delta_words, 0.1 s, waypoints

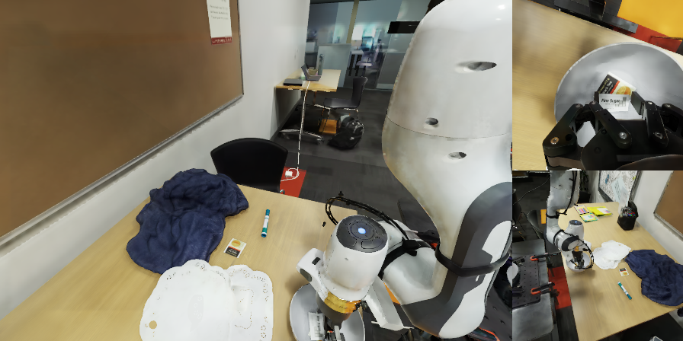R 159 605 209, 0 100 -1, -6 -1 -100, 58. Camera 633, -1 56 83, 100 2 0

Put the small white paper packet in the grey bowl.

R up 4 near 1 tipaway 0 open 7
